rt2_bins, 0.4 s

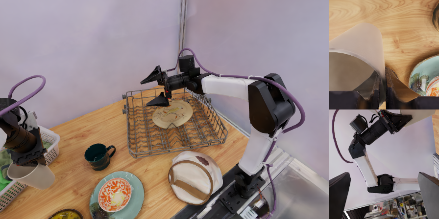R 404 -140 302, 40 91 -14, -29 -2 -96, 83. L 412 256 194, 38 -2 -93, -9 -100 -2, 5. Camera -47 89 684, 60 -41 -68, -57 -82 0

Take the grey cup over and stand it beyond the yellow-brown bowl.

0 128 128 128 128 128 128 1 129 129 117 130 129 128 255
